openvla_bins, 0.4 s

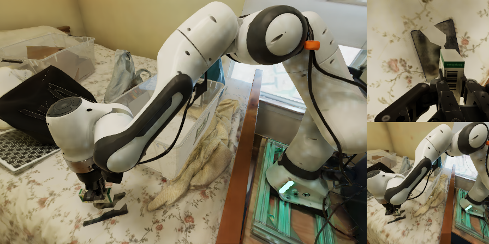R -268 234 580, -7 78 62, 6 62 -78, 18. Camera 679, 7 -78 -62

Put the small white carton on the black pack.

127 147 144 128 128 128 0
